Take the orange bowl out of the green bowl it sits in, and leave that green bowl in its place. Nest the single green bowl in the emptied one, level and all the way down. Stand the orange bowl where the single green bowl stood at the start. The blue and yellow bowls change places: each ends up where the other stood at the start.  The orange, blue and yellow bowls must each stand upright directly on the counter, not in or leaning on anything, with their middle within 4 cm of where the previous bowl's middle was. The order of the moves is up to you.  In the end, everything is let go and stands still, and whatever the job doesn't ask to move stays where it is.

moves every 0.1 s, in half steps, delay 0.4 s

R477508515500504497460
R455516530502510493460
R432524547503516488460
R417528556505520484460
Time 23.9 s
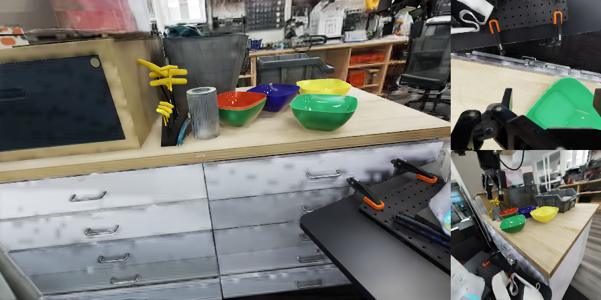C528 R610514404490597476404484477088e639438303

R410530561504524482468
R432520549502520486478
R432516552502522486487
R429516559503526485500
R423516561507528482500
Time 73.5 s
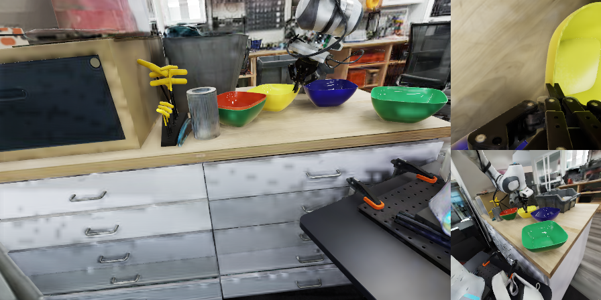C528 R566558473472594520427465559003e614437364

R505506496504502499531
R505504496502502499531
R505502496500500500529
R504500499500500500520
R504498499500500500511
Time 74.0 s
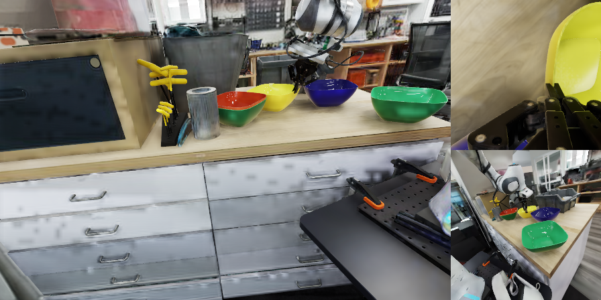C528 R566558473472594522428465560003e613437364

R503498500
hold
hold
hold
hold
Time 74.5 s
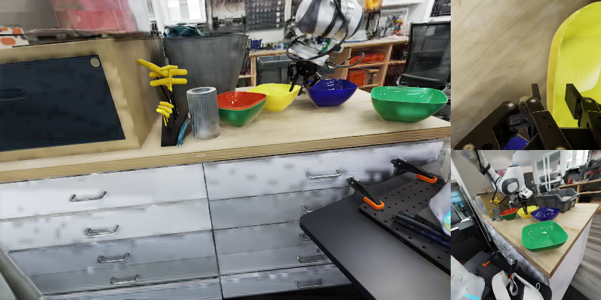C528 R567559473473593523428464560034e613437364

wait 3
R507474492
R512450486
R501420464500498500500
R489398443497496500500
R465406428494494499500
R448424422494494499500
R436446423493494498500
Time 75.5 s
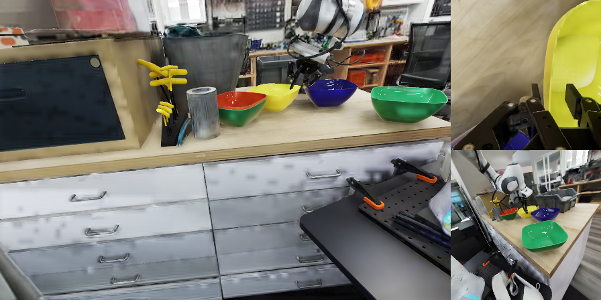C528 R567556473473593524428464559034e614436362

R427468427493494498500
R423480433493494498500
R424484437492494499500
R425490441492494499500
R430494448493494498500
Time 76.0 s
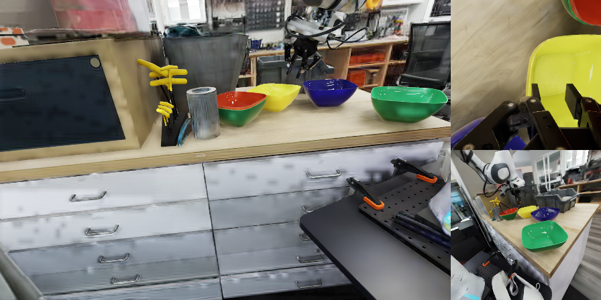C528 R560540463472593523425464556034e617432349

R436496456493496498500
R446498463493498498500
R458498472494498499500
R467502480
R471504485
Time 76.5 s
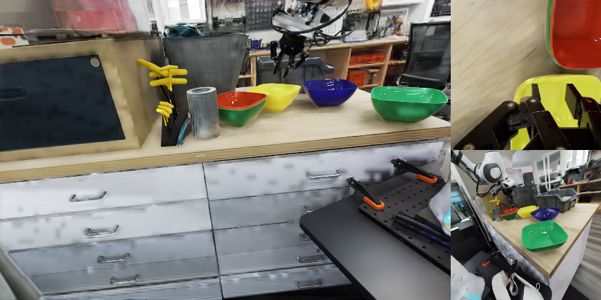C528 R546538453472594521422465552034e616431344

R473506488
R472508489
R473510491
R471512492
R471514495494500499500
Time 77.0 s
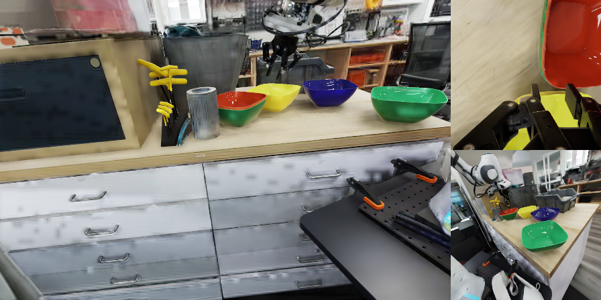C528 R539538449473594520421466551034e615431344

R475514497
R478510501
R481508505
R482506506
R482504506
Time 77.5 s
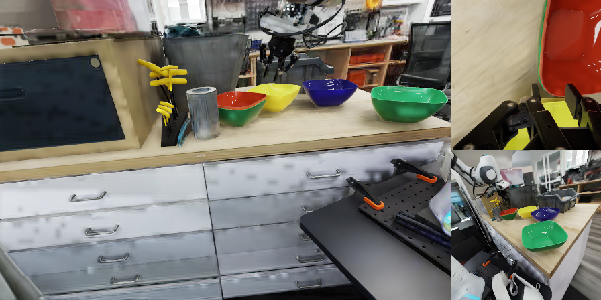C528 R537538447473594520421467551034e615431344

R482504506
R484504505
R489504506
R495502504
hold
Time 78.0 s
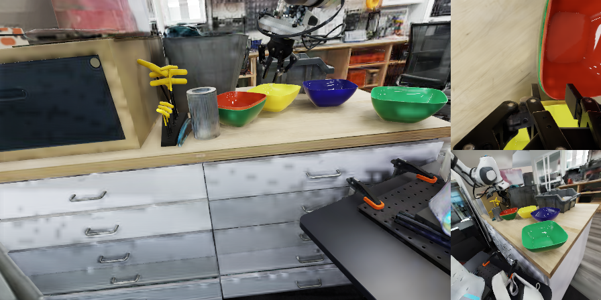C528 R536539446473595519421467551034e614432344

R504498499
R505498496
R505498496
R502498496
R503498498
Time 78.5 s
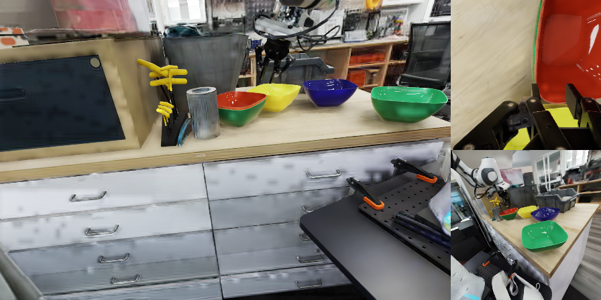C528 R534540447473595518421467552034e613432347

R503498498
R503498498
R503498498
R499518496
R495538494
R495538494
R492550499
R489552506
R489552508505502504500
R489550508505502504500
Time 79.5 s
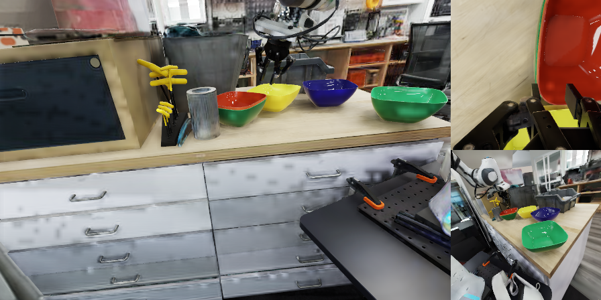C528 R534541447474595516421469552034e613432347

R490544507505502504500
R490534507505502504500
R490528507505502504500
R492526506505502504500
R492528506505502504500
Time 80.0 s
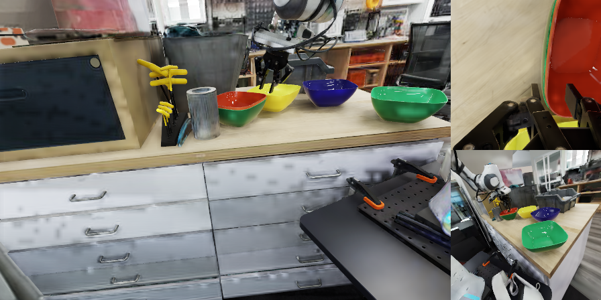C528 R533548446474595515420470552034e611433351

R492530506
R492526506
R495520506
R495514506
R496510505
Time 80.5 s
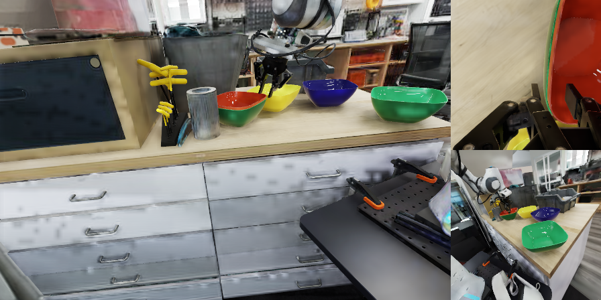C528 R532552447474595516420469552034e610434354

R496508505
R496508505
R497510502
R496508501
R497504500
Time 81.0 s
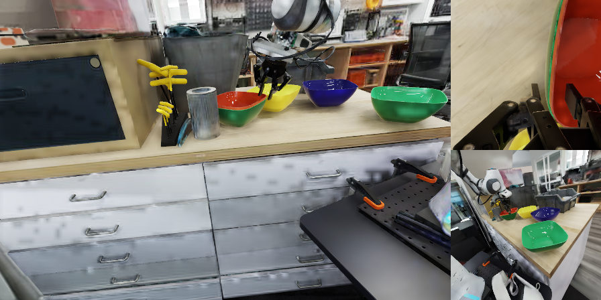C528 R532554447473595516421469552034e609434355

hold
hold
R500498500500500500466
R500498500499500498466
R501498502499500498469
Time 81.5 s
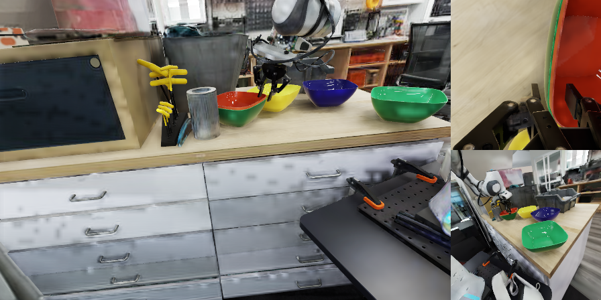C528 R532555447473594518421467552034e609435356

R501498502499500498478
R501498502500500500488
hold
hold
hold
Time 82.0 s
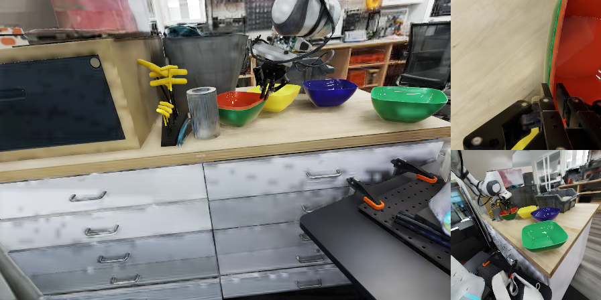C528 R531555447473594518421467552008e609435356

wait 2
R503480500
R504460502
R510418503499498498498
R516380501
R528370497499494498498
R540376490
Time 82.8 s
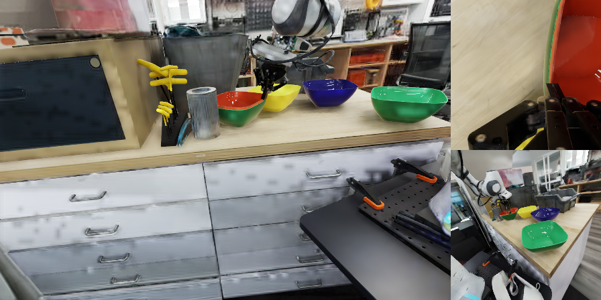C528 R531555448473594518421467552002e609434355

R535416486
R523454485
R510482487
R503496488
R503500490
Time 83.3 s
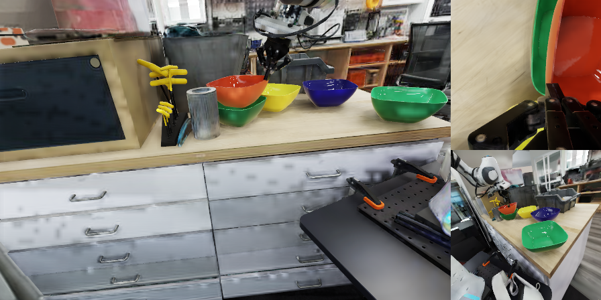C528 R535537449474595519421468552002e613432347

R503500490
R501498492
R500498493
R498496494
R498496494
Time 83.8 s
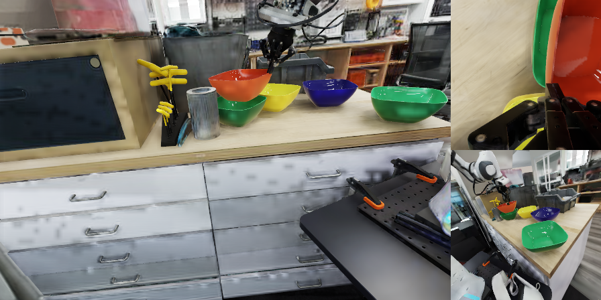C528 R537533448474595518420468551002e615431343

R499496496
hold
hold
hold
hold
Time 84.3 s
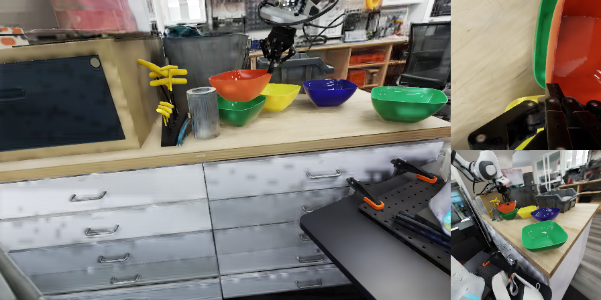C528 R537533447473595517420468551002e615431343

R524488492
R549474482500498500498
R552472483
R566474475
R576482467503496500498
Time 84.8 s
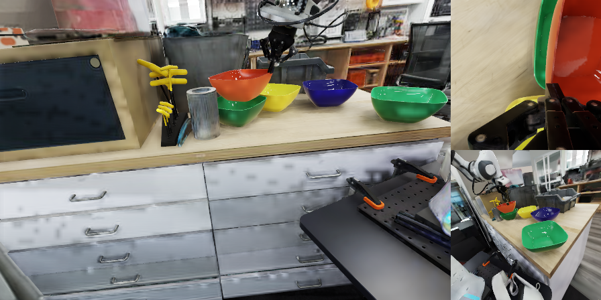C528 R537533447473595517420468551002e616431342

R585490463
R592496460
R596500457502496499498
R596504457
R595510460502496499498
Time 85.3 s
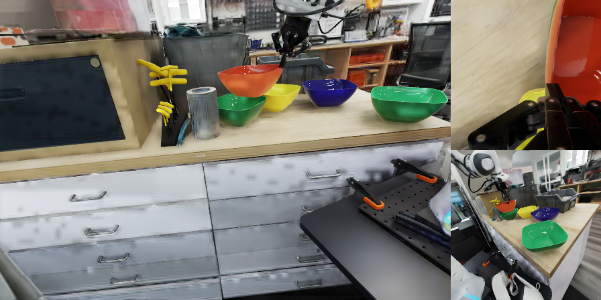C528 R546529444472595516419468550002e620431335

R598514463
R596518464503496500498
R594526468
R593532470502496499498
R591534474
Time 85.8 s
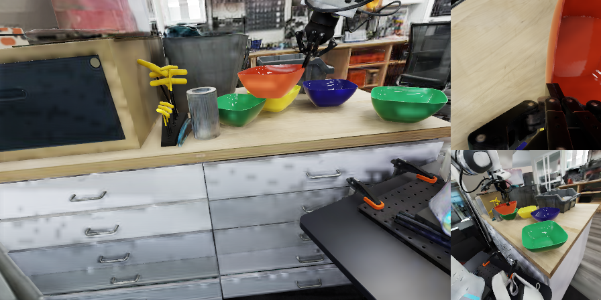C528 R564530436472595515418468547002e627432322

R589540478503496498498
R588544480
R587548486
R584554491505498496498
R577556499508498497498
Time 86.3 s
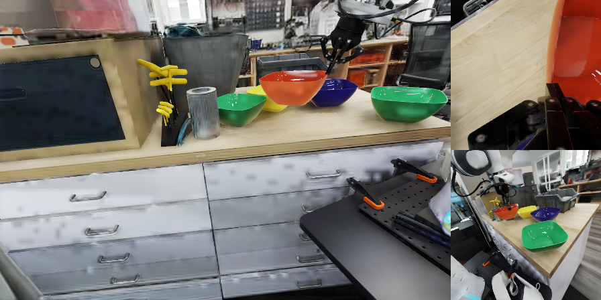C528 R580536430470595514417467545002e632434314

R568554503509498496498
R559546508508500494498
R544532512508500494498
R537528515505500494498
R532528519505500494498
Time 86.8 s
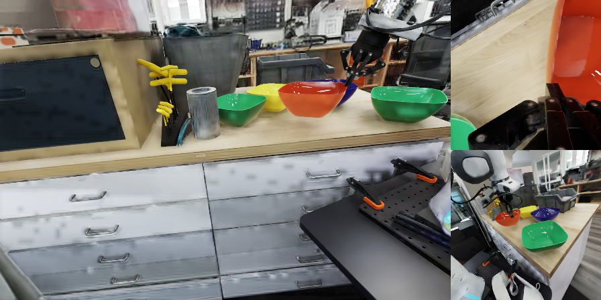C528 R594545425469594512416467544002e635435311

R531530521505502494498
R529530521505502494498
R527528522505502494498
R524526522505502494498
R521524521506502495498
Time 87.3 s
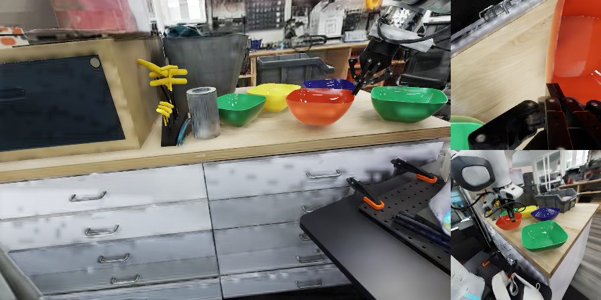C528 R598551423468594512416466542002e636435311

R521522521506502495498
R516516521505502496498
R514512522505502496498
R511508522505502496498
R510506523506502495498
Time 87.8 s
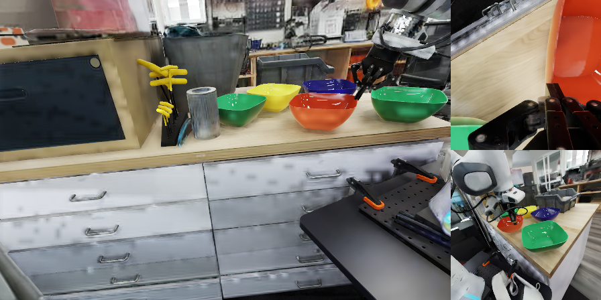C528 R601555423469594512415467542002e635434314

R510504523506502495498
R509504521506502495498
R508506517504502495532
R504506512502500496532e484494515
R502504509500500497529
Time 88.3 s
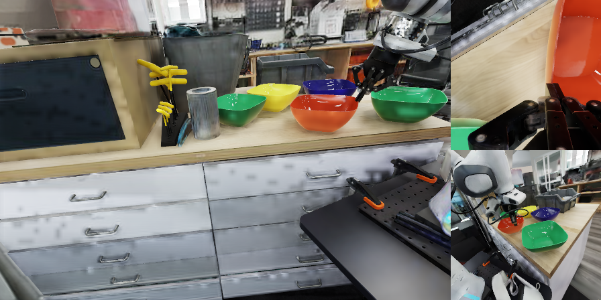C528 R602556423469594512415466542002e635434315

R501502504499500498520
R505500504499500498512
R505498504
R504498502
hold
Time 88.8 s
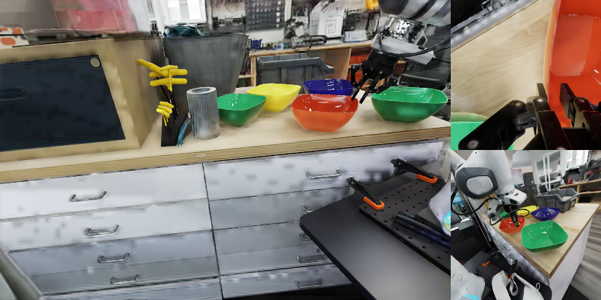C528 R602557425470594515415467541022e635433317

hold
hold
R499498496
R499498496
R499498496
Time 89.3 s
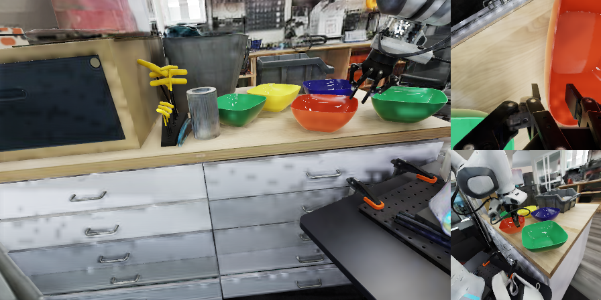C528 R603557426471595515415467542034e633433317

R499498496
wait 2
R509474496
R517452492
R547426486
R575410480504502499500
R593420477504506499500
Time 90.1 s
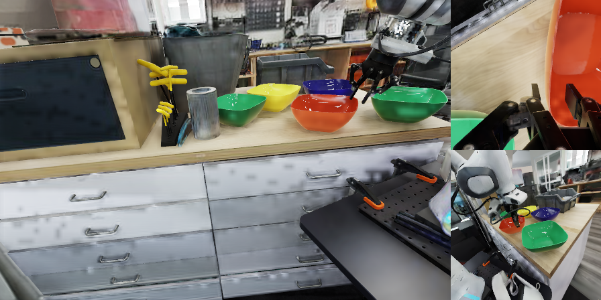C528 R603557426471595514415468542034e633433316

R597438476504506499500
R595456476503506500500
R594472478
R594482481503504500500
R593486484
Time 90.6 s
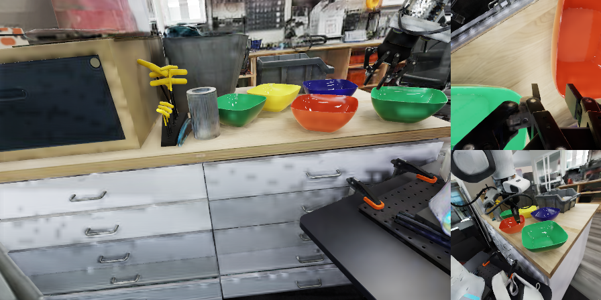C528 R613545424470594514416467543034e632436306

R596492484502504499500
R599492485500506500500
R597494486
R599498488500504500500
R602504488499504498500
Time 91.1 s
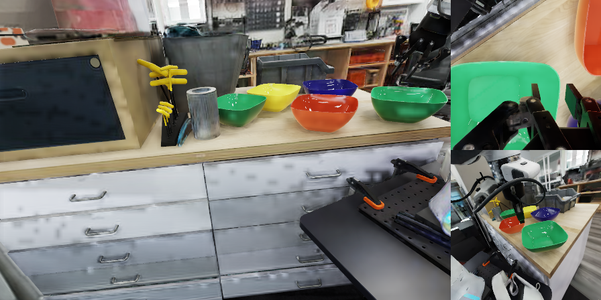C528 R631540421470594517418466546034e630439298

R601508491499504498500
R601512491
R592516492496502498500
R582516493
R571518494496502498500
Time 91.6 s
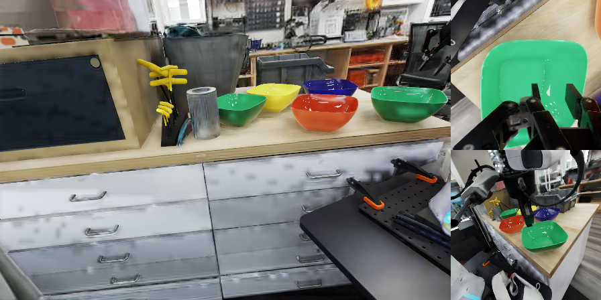C528 R648538419469593520420463548034e630439298

R556516495
R546518495
R538518496
R533520497
R532520499
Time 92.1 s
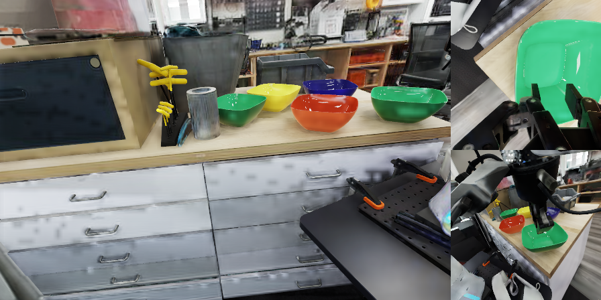C528 R662539417469593521422462550034e631438302

R530520500
R530518500
R528518501
R524516502
R517514502
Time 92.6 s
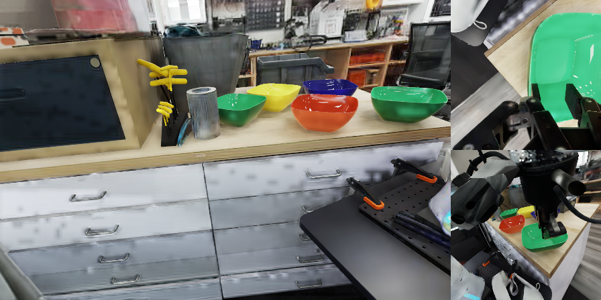C528 R667540417469593521422463550034e632436305

R511512504
R509510506
R509510506
R508508504
R506508505
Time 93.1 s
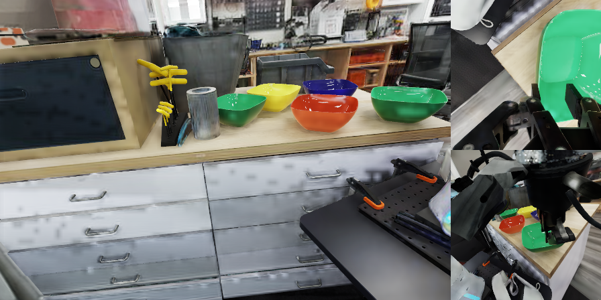C528 R670542416469593520422463550034e633436307

R506506505
R505504506
R504502505
hold
hold
hold
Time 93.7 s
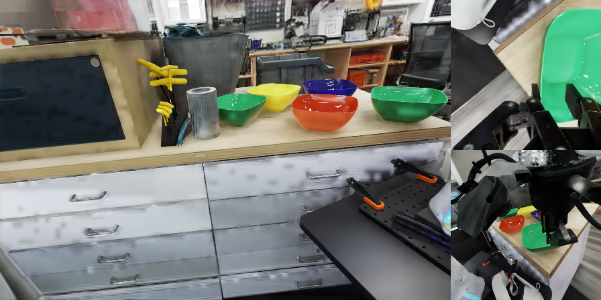C528 R671542416469593519421464550034e634436308

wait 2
R491520502498504501500
R482540503
R473568508
R466588511498504501500
R469572509
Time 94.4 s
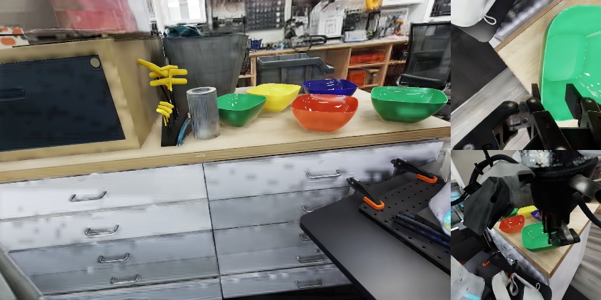C528 R672543417470593519421464550034e634435309

R475558507
R482546506
R488528504
R493518500
R494510499505498504500
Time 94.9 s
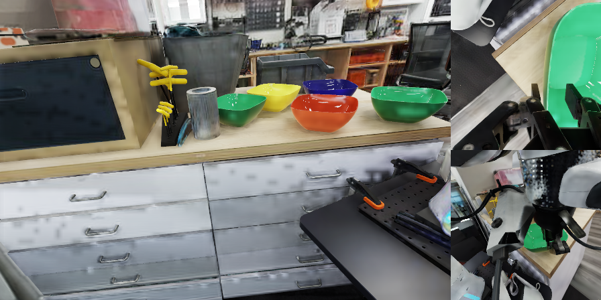C528 R668553419472594518422466552034e636434314

R493506498505498504500
R492504499505498504500
R490504500505500504500
R490504500505500504466
R489506498505498504466
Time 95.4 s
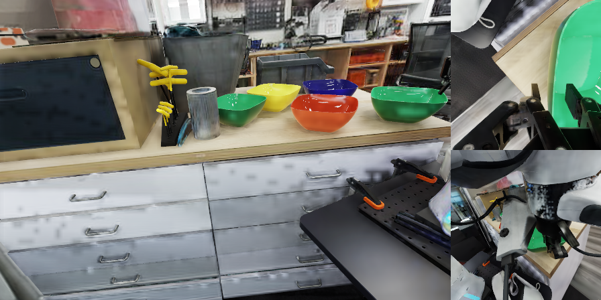C528 R668557419472594518422467553034e637433318

R490504497502498503469
R493502498502500503478
R497500500501500502488
hold
R493482500
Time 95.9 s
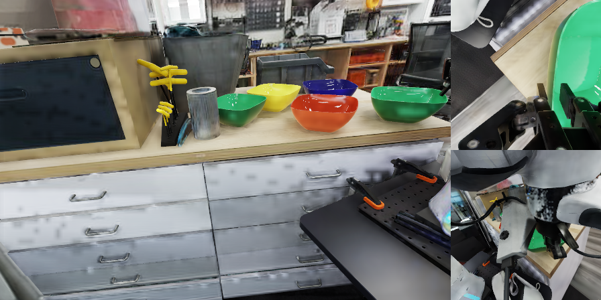C528 R668558419471594519422465552017e637433318

R485466504
R466434511
R448404514
R437394513
R439396509
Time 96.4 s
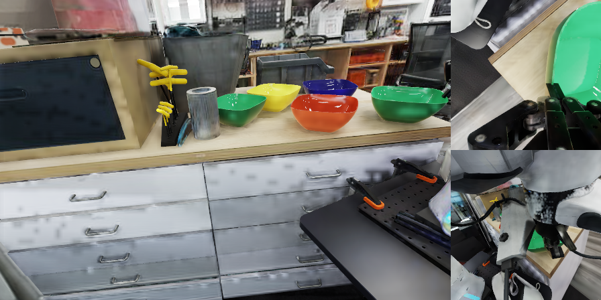C528 R667558419470593520422464552003e637433318

R462424499
R483452491494504499497
R499474486493504498497
R505486484492504499497
R503490485490502497497
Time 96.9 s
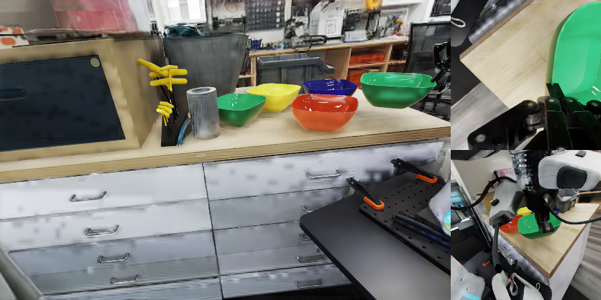C528 R657545424469593522422462550003e634435310

R503490485490502497497
R503488490493502498497
R504488495
R503490498
R502496499
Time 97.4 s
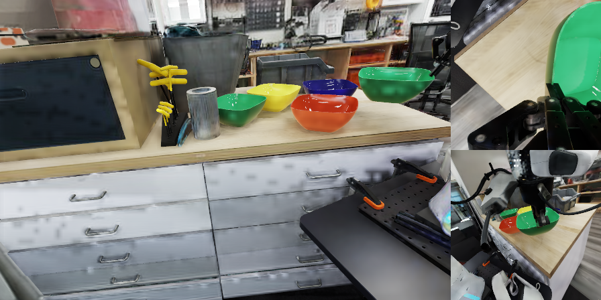C528 R655542424469593522423462551003e633436306

hold
hold
hold
R472478509
R442454516
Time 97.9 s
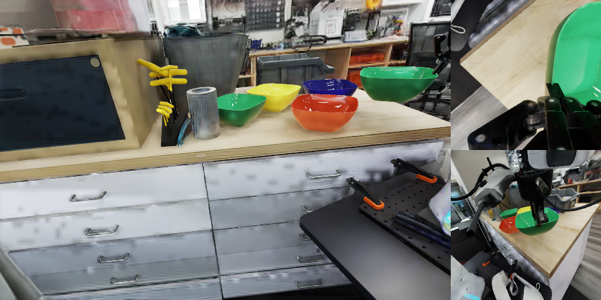C528 R656540422470593520423464553003e633437305

R420444523
R408442525
R404448523
R421462518504502505498
R418472517502502506497
R412478517502502506498
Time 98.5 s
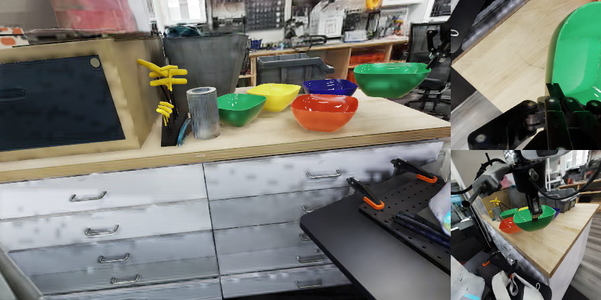C528 R649535424472594519422466553003e631437303

R401480518502502506497
R413486514502500506497
R410490514503500508498
R408494515503502508497
R399494516503502508497
